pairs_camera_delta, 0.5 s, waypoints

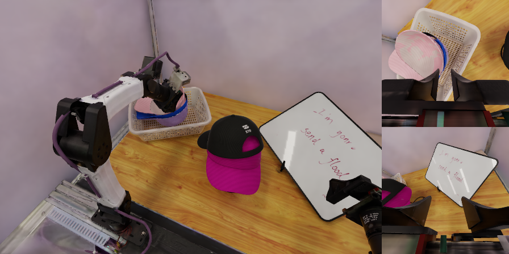R 408 164 524, 34 -53 78, 88 48 -6, 85. L -78 -84 835, 49 11 87, 58 70 -41, 29. Camera 732, -1 -68 -73

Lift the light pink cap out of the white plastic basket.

R: position x=+0 y=+0 z=+0 rotation rx=+0.0 ry=+0.0 rz=+0.0 | L: position x=+11 y=+0 z=+30 rotation rx=+0.6 ry=-1.6 rz=-2.4 grip=+1
